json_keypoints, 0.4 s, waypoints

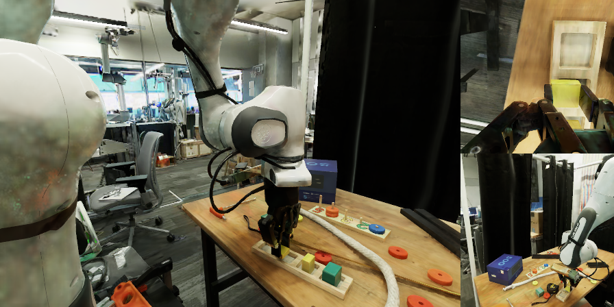R 412 -27 40, 0 1 -100, 100 9 0, 29. Camera 34 -300 355, 64 74 -21, 75 -66 -3
{"arm": {"points": [412.8, -28.2, 160.4, 388.0, -29.1, 40.5, 436.8, -24.6, 40.4]}}

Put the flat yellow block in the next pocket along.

{"arm": {"points": [425.9, -35.9, 159.2, 416.3, -36.5, 39.2, 436.3, -34.7, 39.3]}}
